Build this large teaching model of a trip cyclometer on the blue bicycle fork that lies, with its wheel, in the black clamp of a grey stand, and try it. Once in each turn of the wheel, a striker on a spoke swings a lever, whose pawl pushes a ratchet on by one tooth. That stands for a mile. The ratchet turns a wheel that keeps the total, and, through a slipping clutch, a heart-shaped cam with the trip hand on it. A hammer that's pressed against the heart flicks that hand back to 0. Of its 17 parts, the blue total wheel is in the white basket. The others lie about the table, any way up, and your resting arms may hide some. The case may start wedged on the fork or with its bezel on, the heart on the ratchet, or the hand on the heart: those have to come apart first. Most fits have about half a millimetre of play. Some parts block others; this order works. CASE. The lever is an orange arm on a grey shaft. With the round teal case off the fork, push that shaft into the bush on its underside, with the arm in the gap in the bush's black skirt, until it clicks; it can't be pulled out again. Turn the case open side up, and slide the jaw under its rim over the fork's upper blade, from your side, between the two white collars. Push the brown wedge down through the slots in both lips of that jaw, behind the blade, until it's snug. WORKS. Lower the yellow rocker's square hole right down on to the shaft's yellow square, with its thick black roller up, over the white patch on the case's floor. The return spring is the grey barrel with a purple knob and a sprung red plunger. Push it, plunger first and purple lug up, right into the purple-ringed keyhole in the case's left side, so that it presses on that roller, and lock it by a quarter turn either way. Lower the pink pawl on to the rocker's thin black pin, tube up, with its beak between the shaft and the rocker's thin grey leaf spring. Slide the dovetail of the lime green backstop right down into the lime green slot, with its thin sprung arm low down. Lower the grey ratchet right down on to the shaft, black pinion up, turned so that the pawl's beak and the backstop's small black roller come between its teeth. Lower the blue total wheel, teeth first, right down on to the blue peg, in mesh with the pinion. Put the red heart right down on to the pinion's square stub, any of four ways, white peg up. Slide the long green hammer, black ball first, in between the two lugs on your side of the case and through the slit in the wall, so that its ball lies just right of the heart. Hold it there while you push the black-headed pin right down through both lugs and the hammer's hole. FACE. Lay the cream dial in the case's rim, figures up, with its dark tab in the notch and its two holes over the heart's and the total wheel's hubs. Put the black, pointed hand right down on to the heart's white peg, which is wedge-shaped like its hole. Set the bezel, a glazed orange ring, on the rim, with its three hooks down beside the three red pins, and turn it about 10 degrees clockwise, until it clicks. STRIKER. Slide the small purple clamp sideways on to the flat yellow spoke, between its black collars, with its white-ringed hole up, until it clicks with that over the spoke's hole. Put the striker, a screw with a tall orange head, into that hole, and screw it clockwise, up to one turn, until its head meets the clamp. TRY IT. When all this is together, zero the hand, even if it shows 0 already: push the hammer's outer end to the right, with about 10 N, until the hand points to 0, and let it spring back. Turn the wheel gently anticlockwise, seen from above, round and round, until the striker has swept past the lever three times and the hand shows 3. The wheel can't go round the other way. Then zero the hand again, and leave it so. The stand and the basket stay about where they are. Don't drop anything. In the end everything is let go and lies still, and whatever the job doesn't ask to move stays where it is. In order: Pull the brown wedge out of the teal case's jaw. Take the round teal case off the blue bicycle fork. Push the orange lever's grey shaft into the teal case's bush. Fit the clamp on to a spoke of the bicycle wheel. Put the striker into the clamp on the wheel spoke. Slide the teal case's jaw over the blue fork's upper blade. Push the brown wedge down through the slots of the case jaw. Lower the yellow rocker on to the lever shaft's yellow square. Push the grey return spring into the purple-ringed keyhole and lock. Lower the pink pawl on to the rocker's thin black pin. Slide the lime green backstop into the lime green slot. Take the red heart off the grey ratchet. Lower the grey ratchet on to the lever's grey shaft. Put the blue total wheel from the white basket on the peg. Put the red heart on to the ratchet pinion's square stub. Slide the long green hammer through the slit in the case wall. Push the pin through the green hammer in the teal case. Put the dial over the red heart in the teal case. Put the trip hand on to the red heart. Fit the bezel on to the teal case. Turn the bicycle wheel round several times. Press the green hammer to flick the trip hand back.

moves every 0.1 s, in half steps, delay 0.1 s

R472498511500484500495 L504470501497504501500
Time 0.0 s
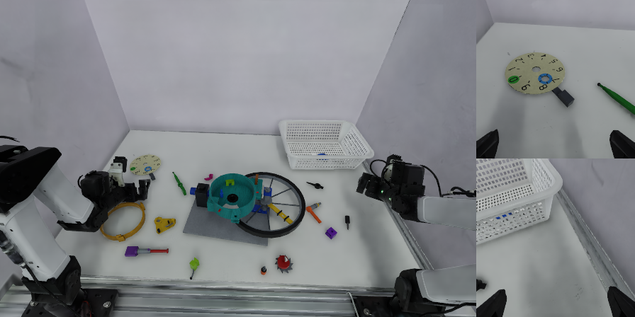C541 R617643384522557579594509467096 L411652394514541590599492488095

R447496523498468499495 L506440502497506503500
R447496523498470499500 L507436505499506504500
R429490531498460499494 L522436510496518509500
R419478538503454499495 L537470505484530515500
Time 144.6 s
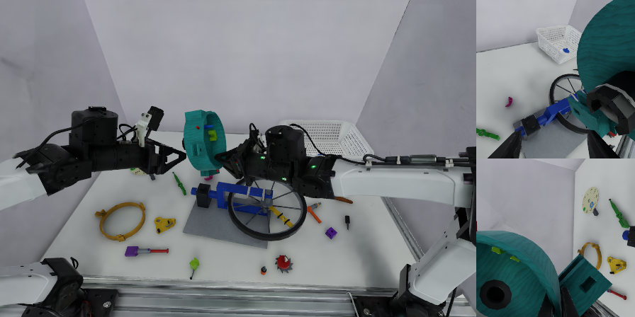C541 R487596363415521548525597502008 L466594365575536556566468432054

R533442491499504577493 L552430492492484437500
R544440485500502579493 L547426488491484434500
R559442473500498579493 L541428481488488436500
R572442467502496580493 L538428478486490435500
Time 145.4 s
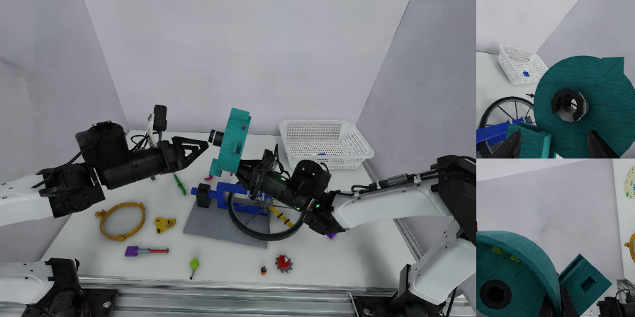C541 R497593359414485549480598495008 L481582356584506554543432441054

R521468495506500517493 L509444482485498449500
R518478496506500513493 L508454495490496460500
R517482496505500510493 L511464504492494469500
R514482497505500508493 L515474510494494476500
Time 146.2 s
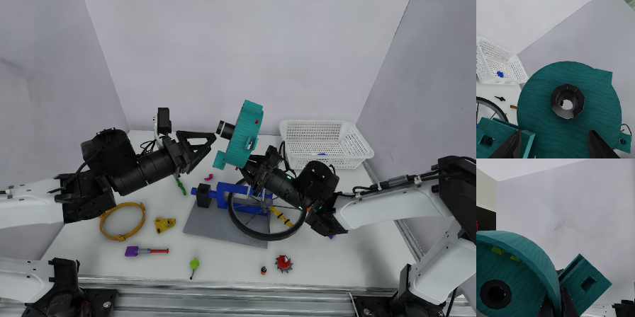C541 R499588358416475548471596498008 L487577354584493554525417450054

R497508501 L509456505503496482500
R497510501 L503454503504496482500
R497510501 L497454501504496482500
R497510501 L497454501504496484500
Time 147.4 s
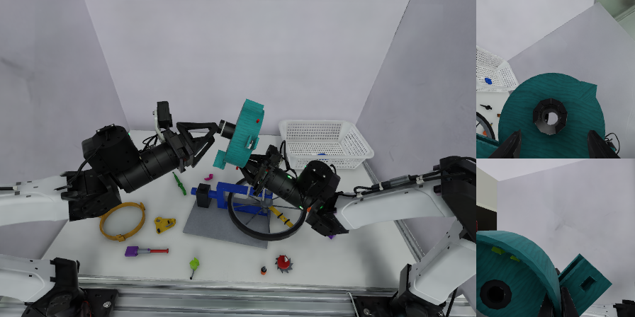C541 R500588358416475548471596498008 L489571354582485555518416449054

hold
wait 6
L509504510498500499500
L519506518
L525506524499502497500
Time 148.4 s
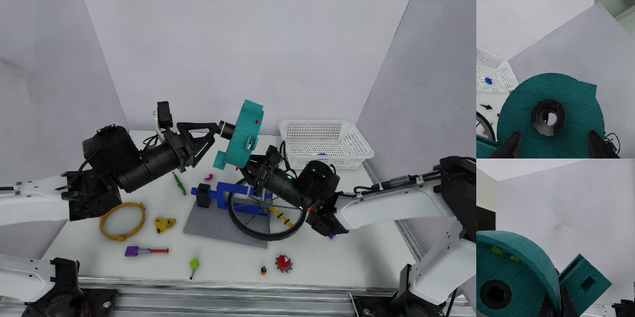C541 R499588358416476548471596498008 L489571355582485555519416450054

L521500519
L514490514502502494500
L511478511503502493500
L512476513505502493500
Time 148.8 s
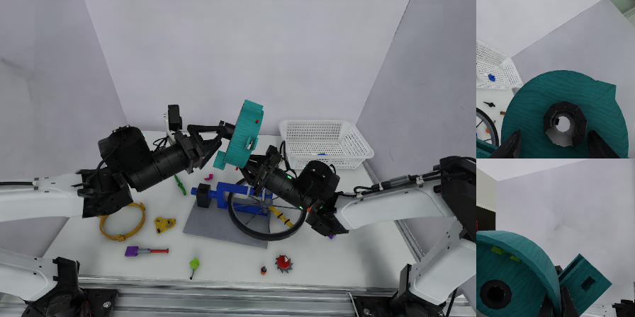C541 R499588358416476548471596498008 L493574357582488555520415451054

L514482514505502493500
L514488514
L512488513
L507486509
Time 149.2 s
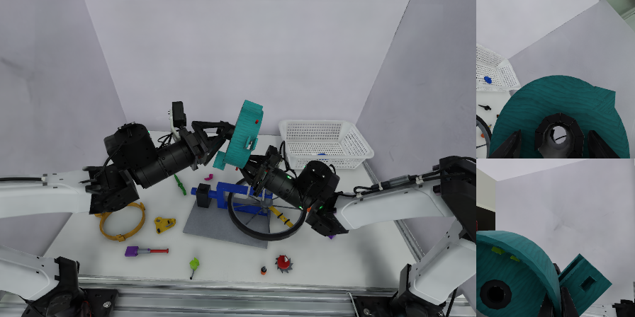C541 R499588358416476548471596498008 L495573359582486555519415451054

L504486506
L501490503
L501490503
L501492503
L501492503
L501492503
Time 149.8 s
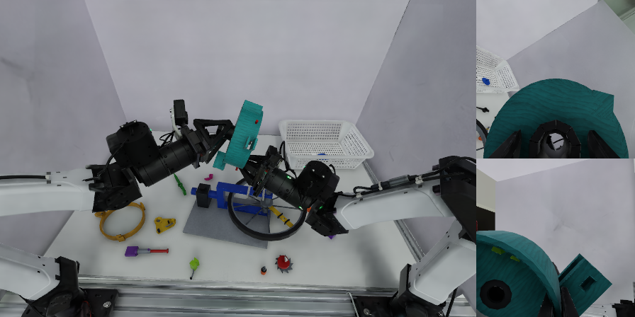C541 R499588358416476548472596498008 L496572359582485555518415450054

L499494502
L500496500
hold
hold
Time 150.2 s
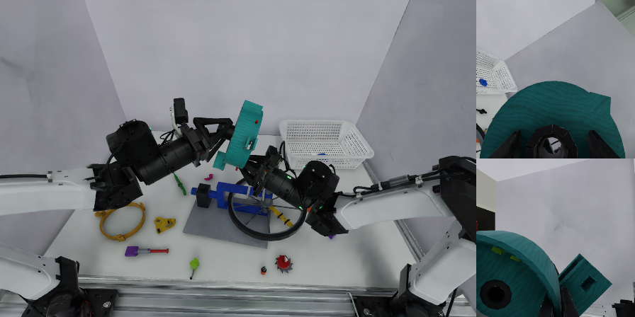C541 R499588358416476548472596498008 L496571359582483554516415449054

hold
hold
L500502500497500501460
L500502500497500501460
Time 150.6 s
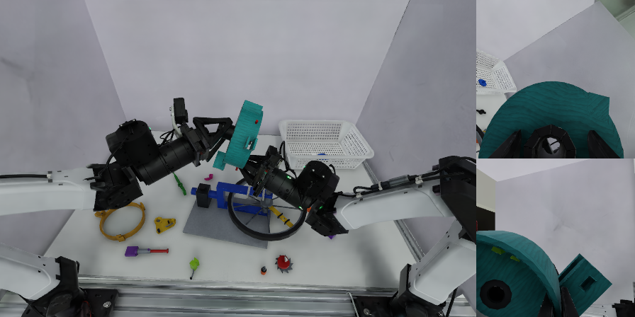C541 R499588358416476548472596498008 L496571359582483554516415449047

L500502500499500502461
L500500500500500500466
L500500500500500500466
L500500500500500500466
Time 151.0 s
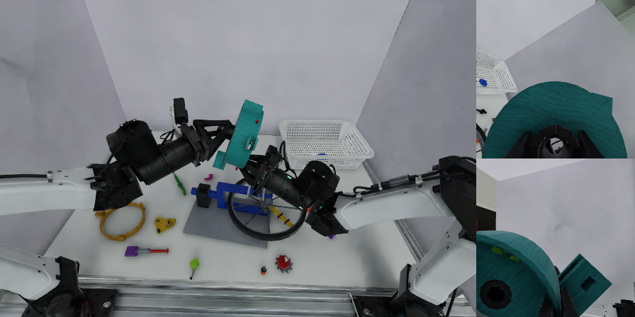C541 R499588358416475548471596498008 L496571360582484554517415449035

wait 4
R500500500500500500514
R500500500500500500514
R500500500500500500513
R500508500 L499496497
R500508500 L499496497
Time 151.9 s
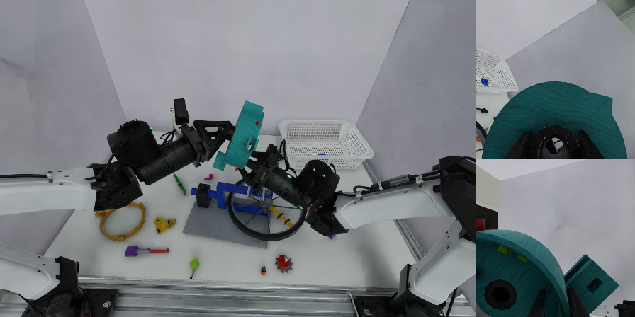C541 R499587358416474548470595499021 L496572360582485554517415450035

R500508500 L499494497
R516510491498500499500 L498494499
R526510486 L499496497
R530510483497500501500 L498496499
R535512481 L498494499
R533512480 L498494499
R532512482 L498494499
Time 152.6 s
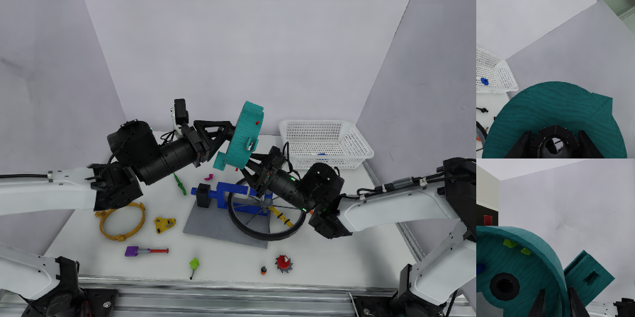C541 R502588356416474548470595499021 L496572360583485554517415450035

R532512484 L498496499
R530512483 L498496499
R530512483 L498496499
R529512485 L498496499
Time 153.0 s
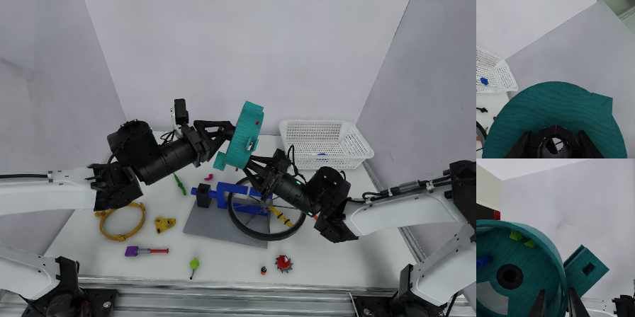C541 R505589354416474548470595499021 L496572360583485554517415450035

R526510488 L498496499
R521510491 L498496499
R517510494 L498496499
R515516495
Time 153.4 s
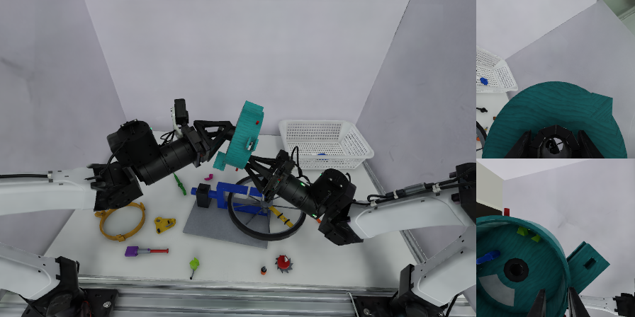C541 R506588353416472548469595500021 L496572360583485554517415450035

R512518496494500498500 L498496499
R512518496495500496500 L497496501
R510514497 L497496501
R506508500
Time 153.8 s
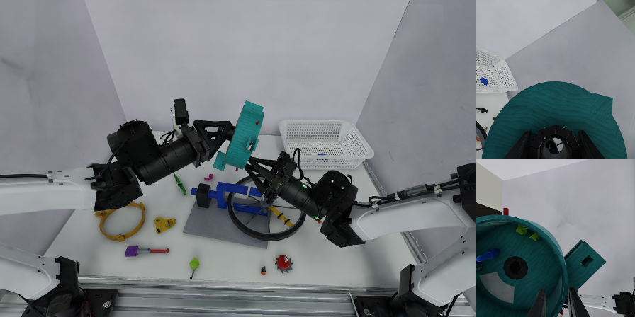C541 R508589353416473548469595499021 L496572360583485554517415450035

R503508503
R500510504
R499510502
R497510501
